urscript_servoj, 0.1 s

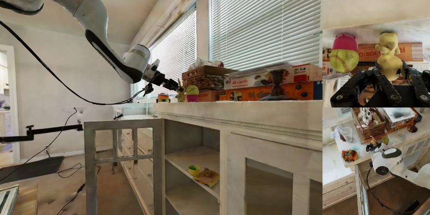R joints 32 9 -28 -112 -85 152 104, 743 20 456, 78 -42 -45, 47 88 -1, 45. Camera 176 -477 388, 65 76 -4, 76 -65 -2
servoj([0.5639, 0.1517, -0.4816, -1.9464, -1.4816, 2.6560, 1.8099])
rq_move(125)

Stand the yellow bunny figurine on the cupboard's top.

servoj([0.5682, 0.1531, -0.4863, -1.9474, -1.4836, 2.6566, 1.8134])
rq_move(52)
